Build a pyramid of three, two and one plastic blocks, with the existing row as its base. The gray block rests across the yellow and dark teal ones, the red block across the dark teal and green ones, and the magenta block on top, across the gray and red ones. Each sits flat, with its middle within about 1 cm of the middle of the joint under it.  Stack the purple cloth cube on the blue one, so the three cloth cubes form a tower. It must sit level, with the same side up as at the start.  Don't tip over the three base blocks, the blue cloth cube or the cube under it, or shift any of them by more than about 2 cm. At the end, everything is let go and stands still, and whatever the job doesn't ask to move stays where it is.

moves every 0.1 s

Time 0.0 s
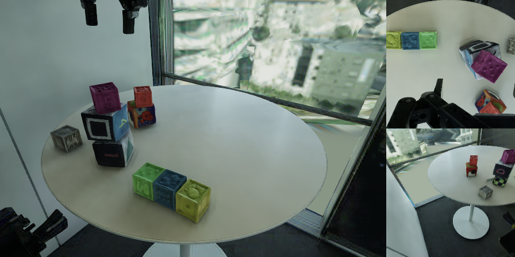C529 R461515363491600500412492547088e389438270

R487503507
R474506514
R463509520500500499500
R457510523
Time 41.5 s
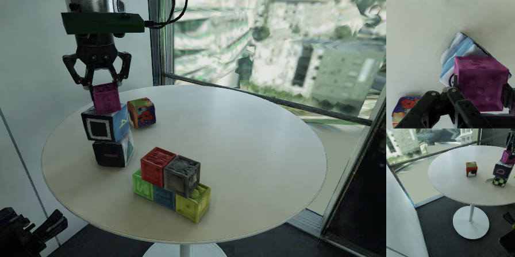C529 R448551376500600500414500450050e391438282

R500498499500500499460
R500498499500500499460
R500499499500499499460
hold
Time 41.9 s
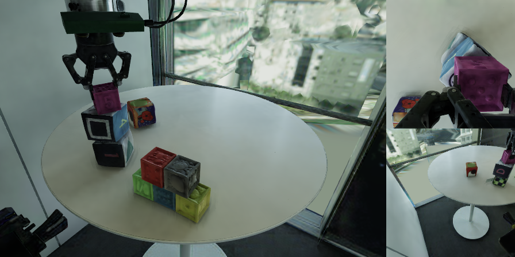C529 R448551376500600500414500450050e391438281

hold
hold
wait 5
R501485499
R501471499
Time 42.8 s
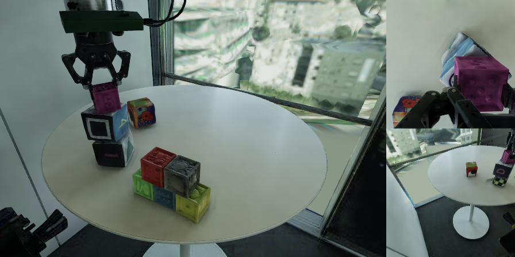C529 R448550376501600501414501449050e390438280

R512467490500495501490
R522467479499491501490
R528473473498488502490
R533485469497487502490
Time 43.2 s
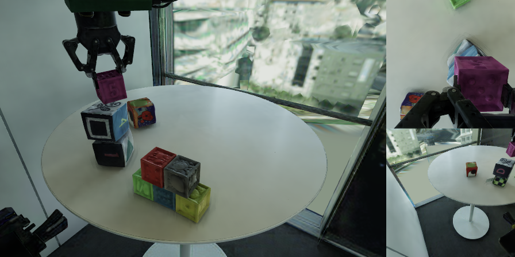C529 R454542372503600502418503443050e388438276

R535495467497487503490
R536501466497486503490
R536506466497486503490
R536510466497486503490
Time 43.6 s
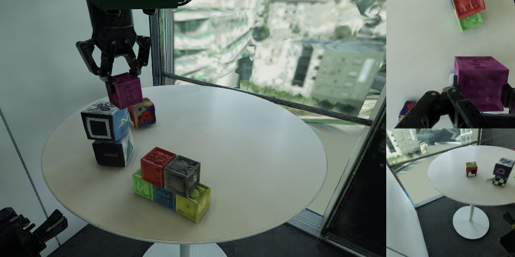C529 R465542362502600502426503433050e389438275

R536514467498486503490
R536517468498486502490
R537519469499486502490
R538520471499486501490
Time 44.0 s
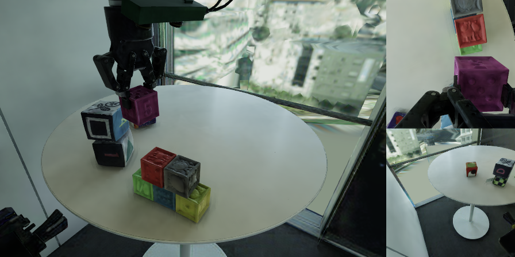C529 R475546352501600501436501423050e392438275

R538523473499486501490
R535525475499487501490
R531524479499488501490
R526522482499490501490
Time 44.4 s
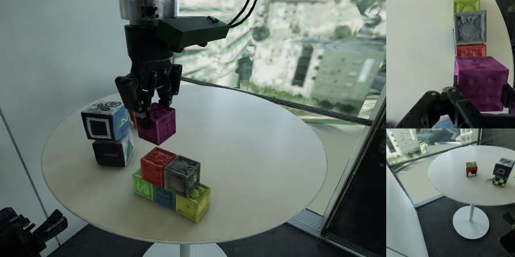C529 R483552345500600500446500416050e397438277

R519516488500493501490
R515515492500495501490
R512514494500496500490
R511514495
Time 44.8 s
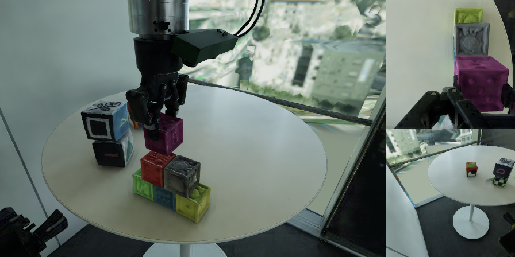C529 R487556343501600500450501414050e399438279

R510514495
R510514494
R509513494
R509513494500498501490
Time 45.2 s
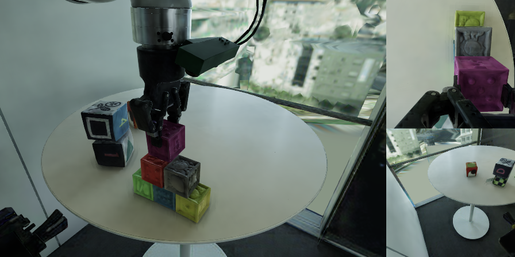C529 R488559342501600500450501413050e401439281

R509512494
R508509495
R507507496
R506505497
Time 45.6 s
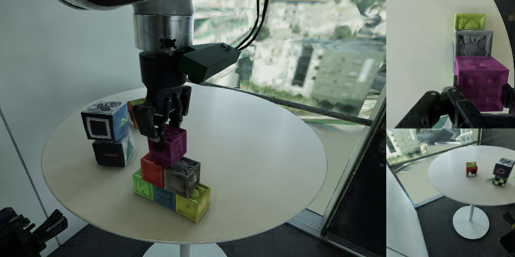C529 R489561341501600500451500413050e402439282

R506504498
R505503498
R505503498
R505503498
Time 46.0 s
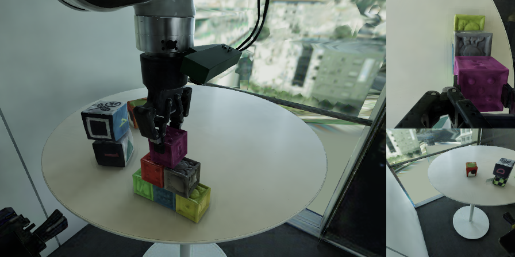C529 R489561340501600500452500412050e402439282

R504502500
R503501502
R502499503
R501499502
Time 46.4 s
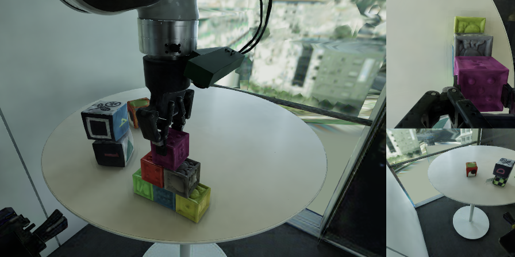C529 R490562340500600500452500412050e403439283

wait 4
R499502500
R499505500
R499504500
R499504500
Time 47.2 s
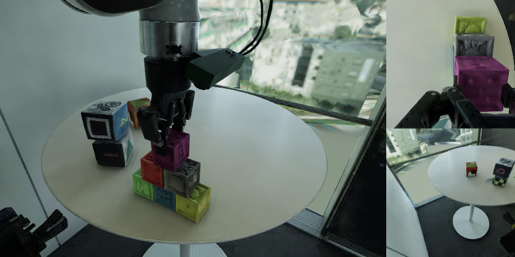C529 R490562340500600500452500412050e403439283

R500502500500500500539
R500501501500500500539
R500501501500500500539
R500500501500500500532
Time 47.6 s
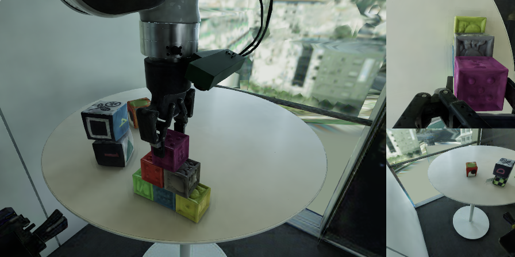C529 R490563340500600500452500412070e404439283

R500501501500500500523
R500501501500500500514
R500501501500500500506
hold
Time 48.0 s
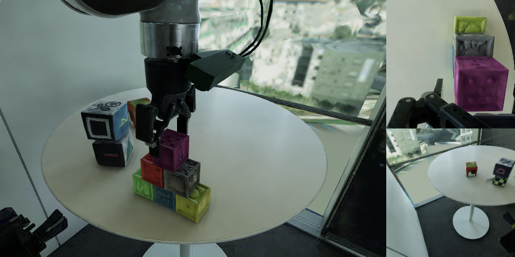C529 R490563341500600500452500413088e404439283

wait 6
R499485500
R499470501
R494452510500504500500
R487439518499507501500
